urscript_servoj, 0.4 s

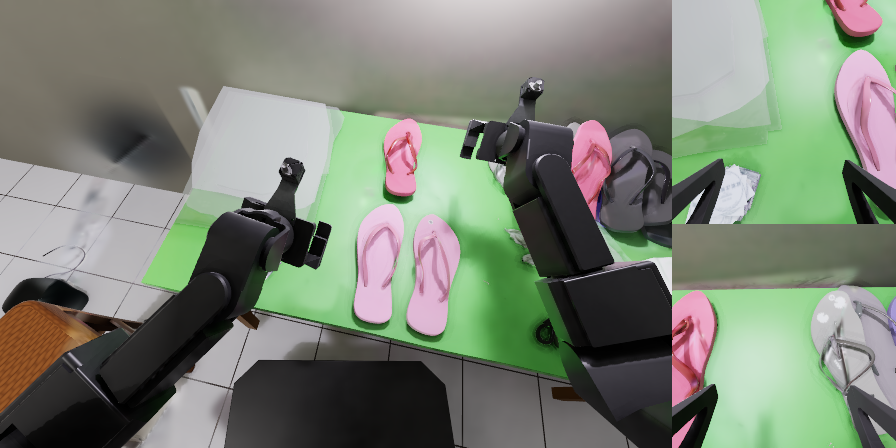R joints -21 19 16 -90 -17 -28 63, 643 -290 135, 67 -14 -73, -22 -97 -2, 99. L joints 7 -21 -41 120 12 26 -74, 458 88 131, 56 -22 -80, -36 -93 0, 90. Torso joints 101. Base. Camera 216 28 569, 49 -1 -87, 1 -100 2
servoj([-0.3643, 0.3378, 0.2766, -1.5739, -0.2974, -0.4837, 1.1041]) # right
rq_move(3) # right
servoj([0.1143, -0.3649, -0.7164, 2.0898, 0.2009, 0.4587, -1.2989]) # left
rq_move(26) # left
set_torso([0.101])
set_base([0.000, 0.000, 0.0000])

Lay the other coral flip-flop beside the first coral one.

servoj([-0.1366, 0.5263, 0.0824, -1.6906, -0.4860, -0.3499, 0.8805]) # right
rq_move(0) # right
